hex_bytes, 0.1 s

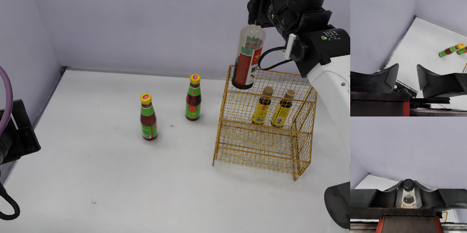R 196 328 620, -16 5 99, 99 0 16, 30. L -330 455 324, -32 48 82, 93 0 36, 54. Camera 777, 0 77 64, 100 0 0

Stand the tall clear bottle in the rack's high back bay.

7CA7F97F2800800800FFF8008008008008008005B0
